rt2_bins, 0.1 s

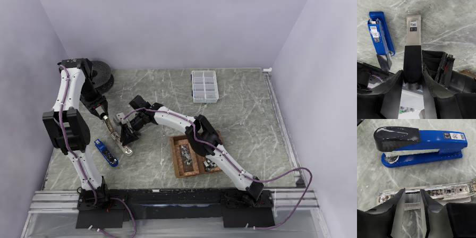R 251 244 51, -55 76 -35, 82 58 -3, 21. L 328 319 163, -6 -6 -100, 66 -75 0, 27. Camera -177 12 962, 51 -2 -86, -2 -100 2

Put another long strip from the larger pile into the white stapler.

0 128 128 132 128 128 128 213 128 128 128 128 128 128 209
